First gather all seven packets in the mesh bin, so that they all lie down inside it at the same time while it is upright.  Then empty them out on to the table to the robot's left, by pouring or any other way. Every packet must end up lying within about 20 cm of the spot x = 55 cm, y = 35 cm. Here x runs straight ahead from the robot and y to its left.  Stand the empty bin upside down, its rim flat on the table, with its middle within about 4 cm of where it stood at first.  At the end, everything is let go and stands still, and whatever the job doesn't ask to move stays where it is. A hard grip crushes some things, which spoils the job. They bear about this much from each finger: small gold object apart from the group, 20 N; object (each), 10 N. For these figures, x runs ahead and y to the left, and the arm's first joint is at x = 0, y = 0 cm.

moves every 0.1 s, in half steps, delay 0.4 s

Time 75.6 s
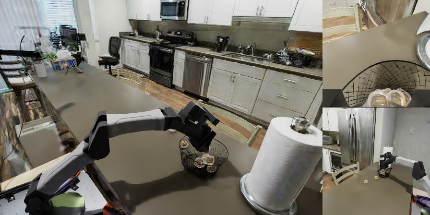C529 R557626387575561525531502405034

hold
hold
hold
R498496501
R498496501
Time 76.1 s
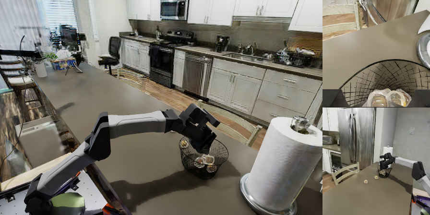C529 R558628387575562525532501405034

R498496501
R498494501
R500494500
R500492500
R500492500
R500492500
R500492500
